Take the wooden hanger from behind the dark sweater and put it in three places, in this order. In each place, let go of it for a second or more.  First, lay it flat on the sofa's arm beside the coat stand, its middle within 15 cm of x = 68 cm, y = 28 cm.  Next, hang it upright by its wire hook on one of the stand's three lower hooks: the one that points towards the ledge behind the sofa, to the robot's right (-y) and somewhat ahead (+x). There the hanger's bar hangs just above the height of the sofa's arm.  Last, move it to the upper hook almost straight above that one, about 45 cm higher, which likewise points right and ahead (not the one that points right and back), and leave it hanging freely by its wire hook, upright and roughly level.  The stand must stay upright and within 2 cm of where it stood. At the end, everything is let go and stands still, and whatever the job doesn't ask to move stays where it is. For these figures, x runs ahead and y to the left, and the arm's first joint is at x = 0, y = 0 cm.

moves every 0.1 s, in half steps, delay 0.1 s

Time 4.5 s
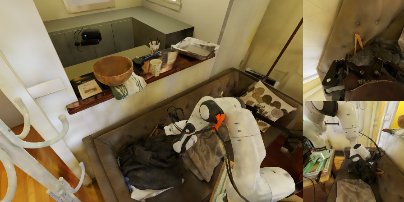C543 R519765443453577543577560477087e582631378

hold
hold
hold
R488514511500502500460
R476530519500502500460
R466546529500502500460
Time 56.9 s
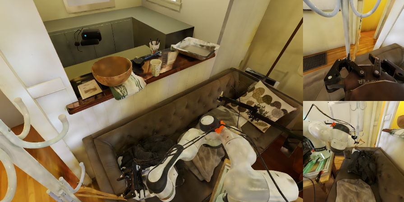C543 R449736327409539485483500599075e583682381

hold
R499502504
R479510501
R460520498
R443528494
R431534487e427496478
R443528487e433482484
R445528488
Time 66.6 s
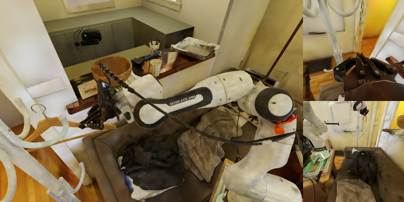C543 R428624348414543472469499595012e597595354

R537478468502500507490
R530474486502502510490
R526470493502504510490
R524468496502504510490
R523464498502504510490
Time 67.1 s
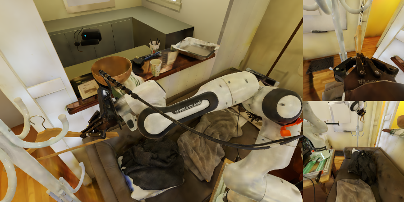C543 R432626338416545471467500594012e599593351

R521464499502504510490
R517464504502504510490
R516462508504504511490
R515462510503504513490
R516460508503504513490
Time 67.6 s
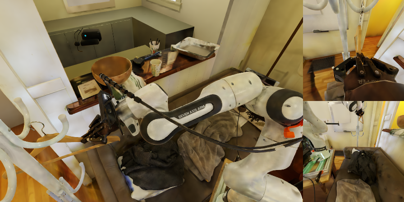C543 R433626334416546470466500594012e601592350

R515460510501504511490e523492488
R513458516501504511490
R511458522504504511490
R508458525507504514490
R508458528507502514490
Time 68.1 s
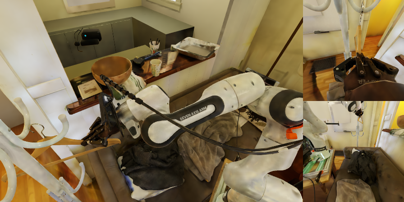C543 R434626331416546470467502594012e602591348

R508458528507502514490
R508458528505502512490
R508464522505500512490
R507474514505498509490
R505486504503498505490
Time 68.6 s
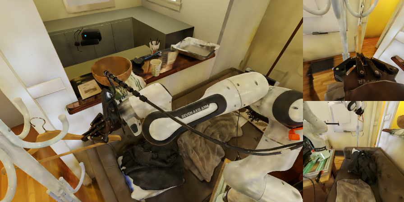C543 R435623334414543473469499595012e603590347

R503492497
R501498496
hold
hold
hold
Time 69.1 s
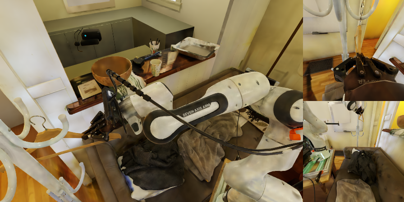C543 R435621335413542473468497595012e604590348

hold
hold
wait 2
R475498495
R455498491500500503490
R442498491
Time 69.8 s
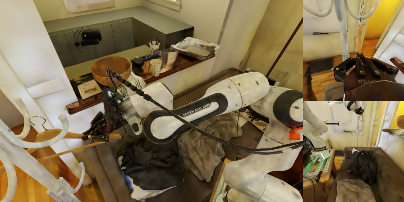C543 R435622334413541472468497595012e603591348

R438496493
R443496497
R449498502
R461508507
R471518510
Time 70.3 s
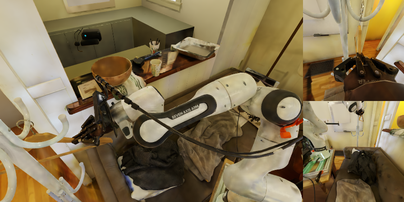C543 R427622330413539470467498594012e595592350

R478526511
R481530510
R485524508
R485526506
R486524504
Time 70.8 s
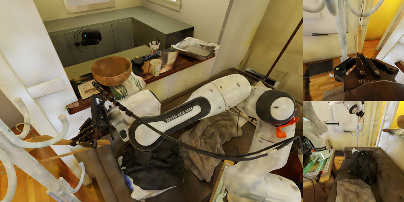C543 R424627331413540471467498595012e591593350

R486524504
R489518504
R491518505
R492518504
R492522504
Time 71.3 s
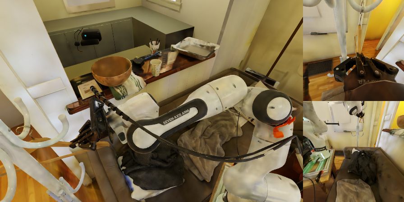C543 R423629331413540472468497595012e590593350

R492522504
R495516503
R495512503
R497508503
R497506503
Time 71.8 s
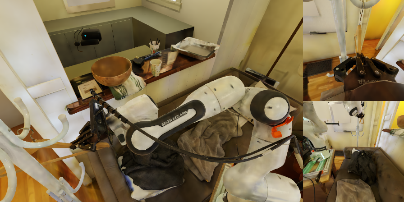C543 R422632331413540472468497595012e589594351

R497506503
R497506503
R497506503
R497504500
R497500500
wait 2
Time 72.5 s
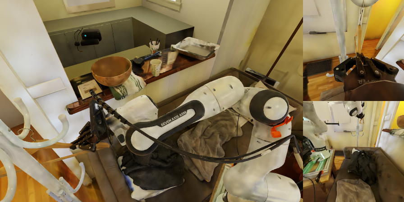C543 R422632331413540472468497595012e588594351

hold
R499500502500500500540
R499500502500500500540
R499500502500500500540
R499500502500500500536
R500500500500500500527
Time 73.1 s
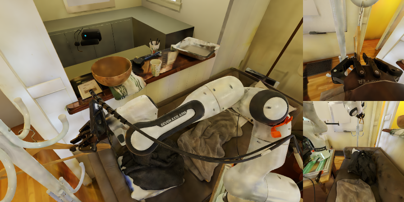C543 R422632331413540472468497595039e588594351

R502502501500500500518
R502502501500500500510
hold
hold
hold
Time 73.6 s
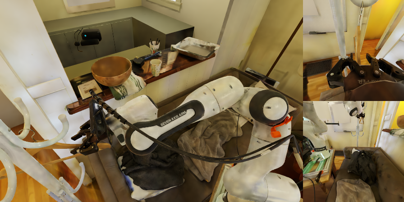C543 R422632331413540472468497595057e588594351

hold
hold
hold
hold
hold
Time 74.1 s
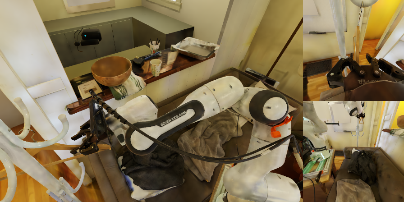C543 R422632331413540472468497595057e588594351

hold
hold
hold
hold
R522490505
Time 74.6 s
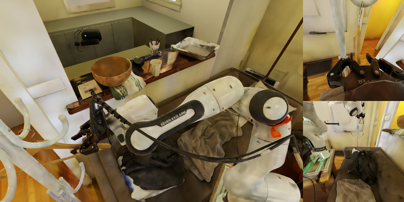C543 R422632331413540472468497595057e589594351

R544480513
R569474523
R582474526
R577482523
R571488517
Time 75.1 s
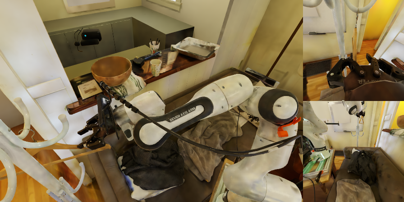C543 R429628336412539474470496595057e596593351

R561492511500496497500
R552492507500494497500
R546494504501494498500
R539492503501494498500
R534494500
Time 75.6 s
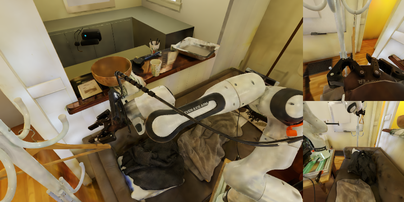C543 R438627340412539473470498595057e606593352

R531492500
R530492499
R530494501
R528494500
R523496498e522498492
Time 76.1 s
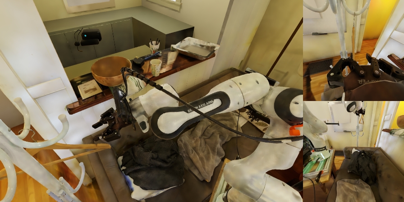C543 R442626341412539473470498595057e610594353

R517496496
R514496493
R511496493
R509498492
R508498496
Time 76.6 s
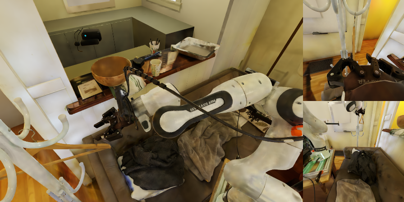C543 R443626341412539472469497595057e612594352

R504498498
hold
hold
hold
hold
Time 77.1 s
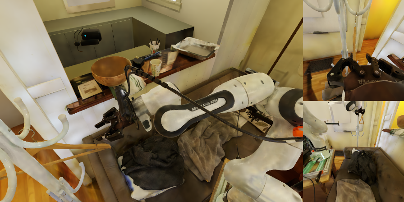C543 R444625341413540471468497595057e613594352

hold
hold
hold
hold
hold
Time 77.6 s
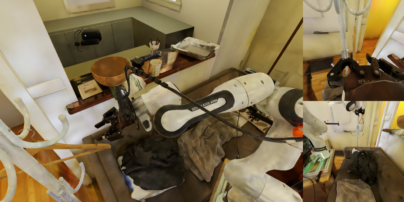C543 R444625341413540471468497595057e613594352

hold
hold
hold
hold
hold
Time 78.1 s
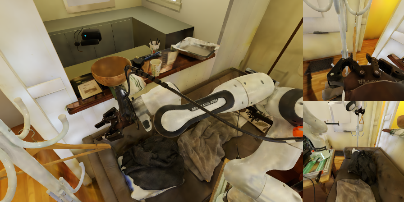C543 R444625341413540471468497595057e613594352

done
